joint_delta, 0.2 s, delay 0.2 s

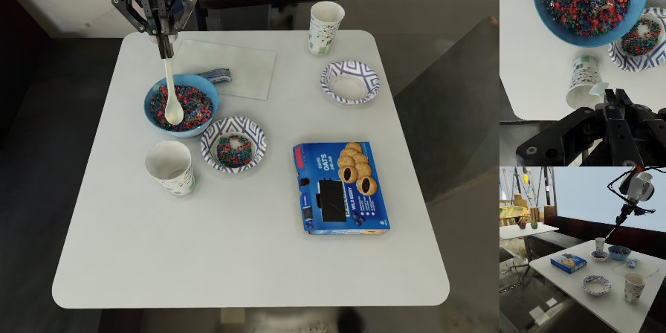R joints -6 25 -25 -110 43 150 -56, 619 -340 244, 40 -3 -91, 11 99 1, 7. Camera 1027 -247 580, -45 5 -89, 13 99 0

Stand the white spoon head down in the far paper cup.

R505579480624452426580493
